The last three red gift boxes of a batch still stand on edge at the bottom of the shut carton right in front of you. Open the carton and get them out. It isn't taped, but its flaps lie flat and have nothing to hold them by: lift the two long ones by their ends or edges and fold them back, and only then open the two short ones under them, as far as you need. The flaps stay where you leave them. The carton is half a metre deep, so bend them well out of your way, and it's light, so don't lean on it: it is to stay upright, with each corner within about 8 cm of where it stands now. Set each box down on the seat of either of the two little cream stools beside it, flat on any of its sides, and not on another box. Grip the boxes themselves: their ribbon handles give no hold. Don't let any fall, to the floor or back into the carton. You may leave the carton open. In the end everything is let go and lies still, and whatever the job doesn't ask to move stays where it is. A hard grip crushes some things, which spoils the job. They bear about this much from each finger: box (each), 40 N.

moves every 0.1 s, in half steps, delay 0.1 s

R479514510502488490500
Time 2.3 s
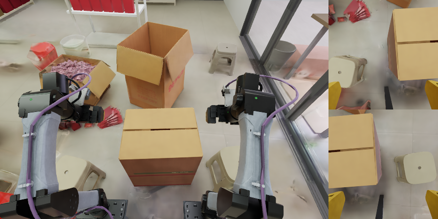C550 R562628345500588548600502497093 L427627349502586550600499497093

R459526519504474482500
R440536530508464473500
R441526534515462469500
R447516535520462466500
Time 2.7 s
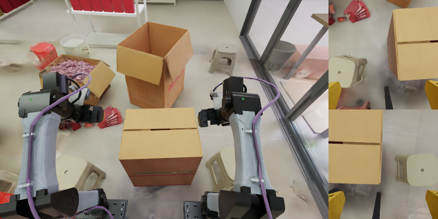C550 R552637348498590544599495514093 L427627349502586550600499497093

R452510538524462464500
R452512540522462464500
R450514542522460464500
R449514544522460464500
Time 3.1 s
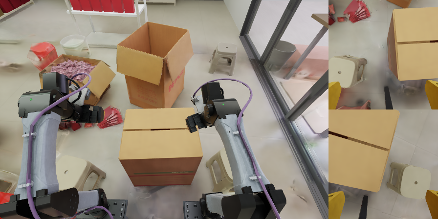C550 R542643352501588548592480535093 L427627349502586550600499497093

R449516546522460464500
R448520548522460466500
R445524551520460466500
R443530553518460465500
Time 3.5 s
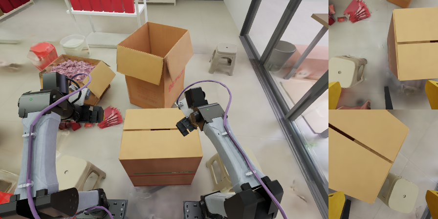C550 R532648356502584554577464552093 L427627349502586550600499497093

R441532552518460465500
R442534550518460465500
R442536550518460465500
R440538550518460465500
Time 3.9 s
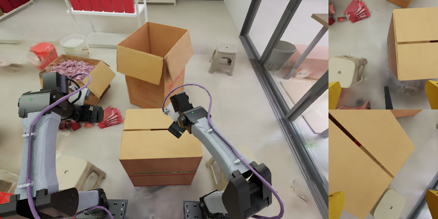C550 R522656361503582557558452566093 L427627349502586550600499497093

R438542550518458467500
R436544549518458467500
R436544549518458467500
R454526539517470477500
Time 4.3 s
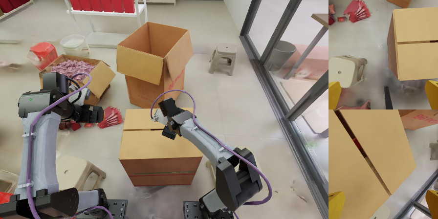C550 R512665366502579561534442574093 L427627349502586550600499497093

R457524537517472479500
R462522534517474479500
R458526534515474479500
R468522524510482484500
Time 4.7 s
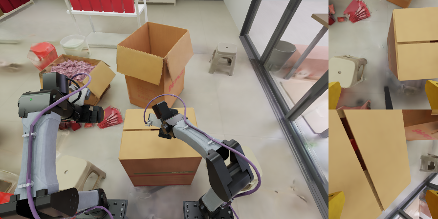C550 R506670370500577564518437575093 L427627349502586550600499497093

R475516521509484486500
R477512521511486488500
R475514521511486488500
R478516518509488488500
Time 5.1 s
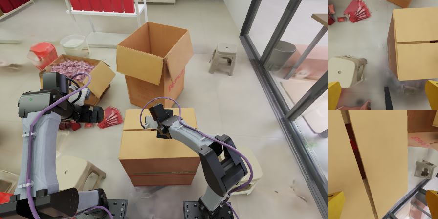C550 R503673372499575566509434575093 L427627349502586550600499497093

R480516514507490489500
R485512513507490489500
R485512513506490491500
R483512513506490491500
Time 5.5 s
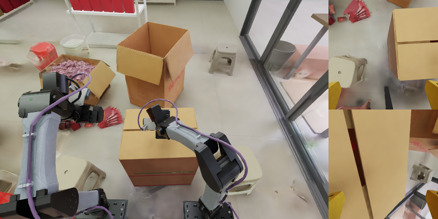C550 R501675373499575566502434575093 L427627349502586550600499497093

R485510511506492493500
R488508508506496493500
R490504506505498495500
R492502506505498497500
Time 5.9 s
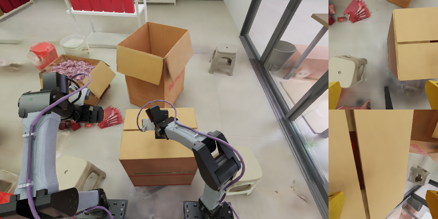C550 R499676374498574567499433574093 L427627349502586550600499497093

R494502507
R496502507
R497502505
hold
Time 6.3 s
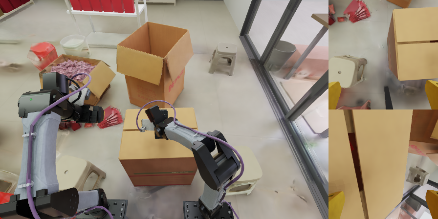C550 R499677375498574568498432574093 L427627349502586550600499497093

hold
hold
hold
hold
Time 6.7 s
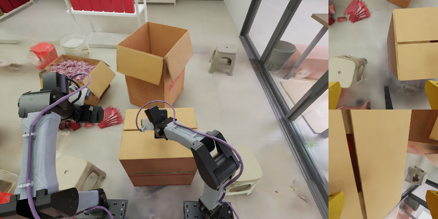C550 R499676375498573568498432573093 L427627349502586550600499497093

hold
R502524500
R504546501
R505562503
R505564507
R500534527
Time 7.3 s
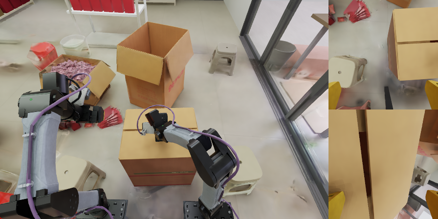C550 R499686374500575567496433575093 L427627349502586550600499497093

R497510542505500503500
R499506549
R502506554
R504508554
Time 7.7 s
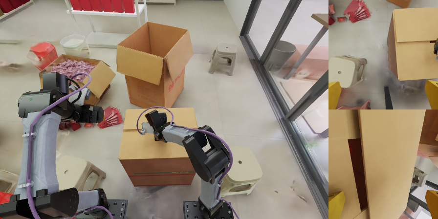C550 R498686380499571570496430571093 L427627349502586550600499497093

R505508550
R502502548495498505500
R501496543495496505500
R500462545495492511500
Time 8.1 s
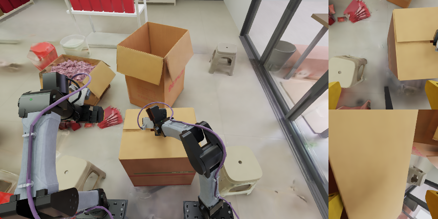C550 R498686386500572570496430572093 L427627349502586550600499497093

R501430551498488516500
R501394570501482523500
R499364588506478528500
R495358605508474530500
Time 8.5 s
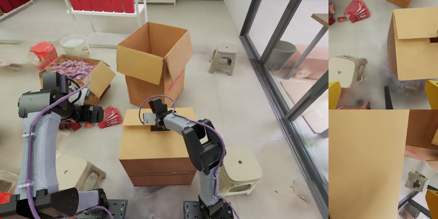C550 R499677395491573568497431573093 L427627349502586550600499497093

R491378603502470529500
R488428588492468525500
R488464573489468522500
R488476563489470520500
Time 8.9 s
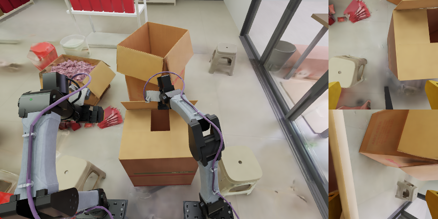C550 R499659414476566571500427568093 L427627349502586550600499497093

R487482565498472520500
R488484571506474520500
R488488561511476517500
R489496565521478515500
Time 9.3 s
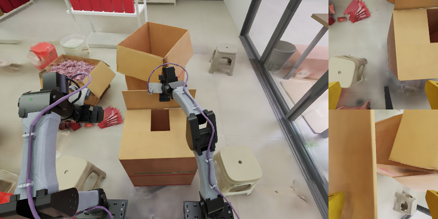C550 R498658426466563570498425567093 L427627349502586550600499497093

R490498574534480514500
R489490567532484511500
R492490552533488509500
R494484536533490509500
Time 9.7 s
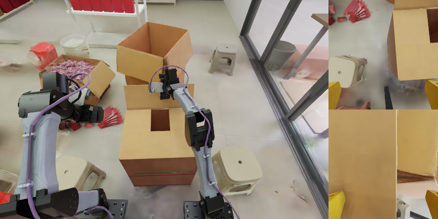C550 R497663434461555574497419559093 L427627349502586550600499497093

R495466495524492510500
R497452458514492509500
R499426430508492508500
R496394419503492513500
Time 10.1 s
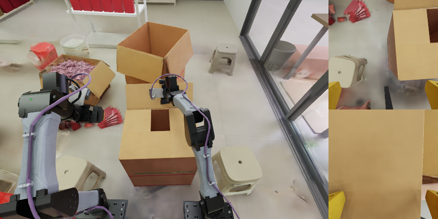C550 R499675430462558572495421561093 L427627349502586550600499497093

R489380420498494516500
R483396437498494518500
R479450428480494518500
R478500415461492518500
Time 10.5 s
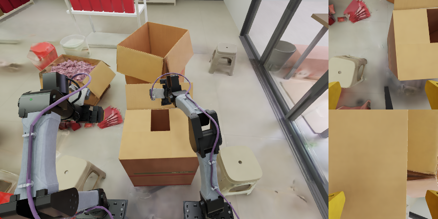C550 R499662422460555573497420559093 L427627349502586550600499497093

R483512422460492516500
R480510414457492517500
R480502407455494519500
R480490418463494518500
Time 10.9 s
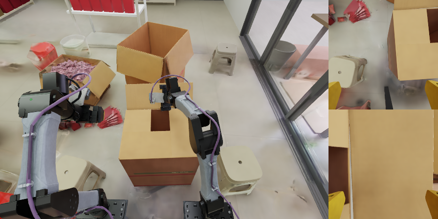C550 R498672413458568560498433574093 L427627349502586550600499497093

R479488413459494519500
R478490407454494520500
R478494397446494523500
R477494392442496522500
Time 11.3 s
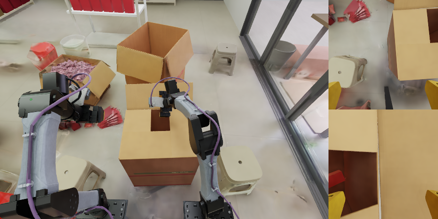C550 R497678404456578545499449586093 L427627349502586550600499497093

R477490392439496523500
R476486396437496523500
R474480404437496523500
R476484408436496522500
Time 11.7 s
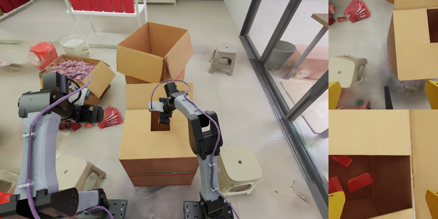C550 R495680392452584526500471596093 L427627349502586550600499497093

R476500406430498521500
R480518399424498520500
R484512416437500517500
R487502421441500515500
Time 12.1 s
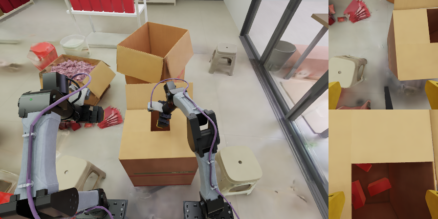C550 R493683384448585505499494600093 L427627349502586550600499497093

R486490427445502516500
R487486431447502517500
R489486440456502515500
R490486444458504515500
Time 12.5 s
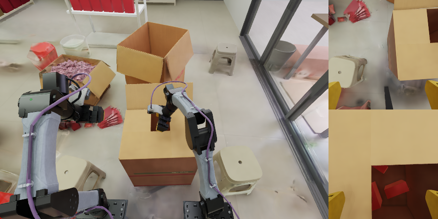C550 R492685378446584491498509600093 L427627349502586550600499497093

R489482448460504514500
R488482452460504514500
R490482453460504514500
R491484451460504514500
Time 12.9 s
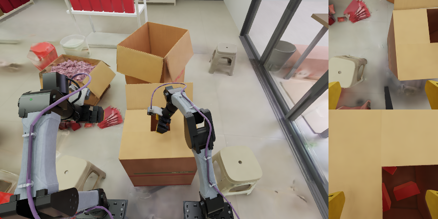C550 R492685375445582484498518598093 L427627349502586550600499497093

R491482449460504514500
R491478457466504513500
R491476465470504514500
R492474470475504513500
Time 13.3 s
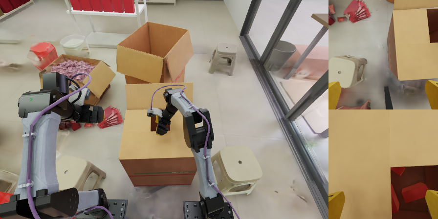C550 R492687372445580477498526597093 L427627349502586550600499497093

R492472474477504511500
R494474472479504512500
R494474474479504512500
R494478474479504510500
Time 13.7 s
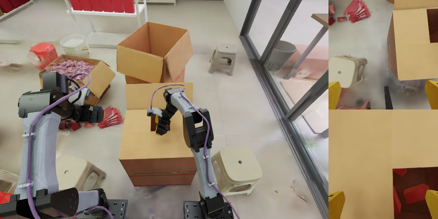C550 R491685371443579476497528596093 L427627349502586550600499497093

R495482476482502508500
R498488481487502505500
R501496486491502502500
R503500495
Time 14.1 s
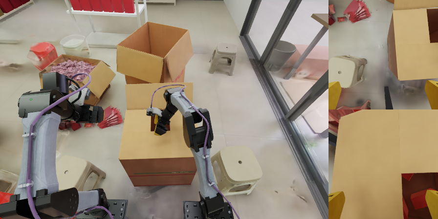C550 R490683369440575471497534594093 L427627349502586550600499498093

R504502499
R504502499
R504504499
R502504500
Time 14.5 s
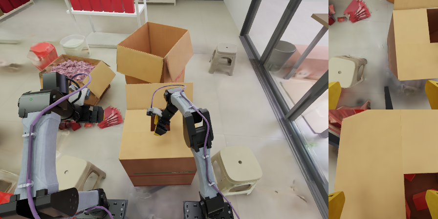C550 R490683368440574470497535594093 L427627349502586550600499498093

R502504498
hold
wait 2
R501498504
R501498504
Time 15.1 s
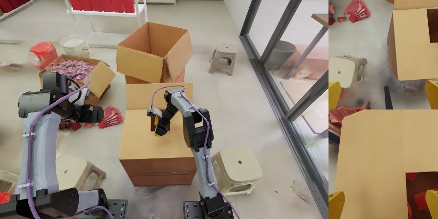C550 R490684368440574470497536593093 L427627349502586550600499498093

R500522500495500497500
R501548496487498495500
R500568490479498493500
R501582486473496492500
R501554478481498494500
R500518473490498498500
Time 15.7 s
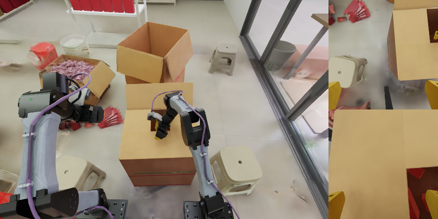C550 R491695366443572461499546589093 L427627349502586550600499498093

R499492467
R497482469
R493462476509498504500
R489444483515500507500
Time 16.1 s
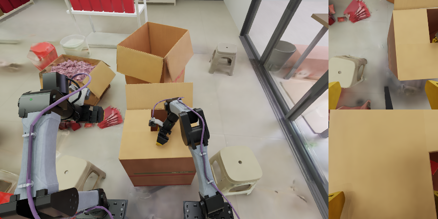C550 R493699360444571456500553585093 L427627349502586550600499498093

R488418481515502514500
R486396480516506518500
R486368462523504517500
R487350440526504514500
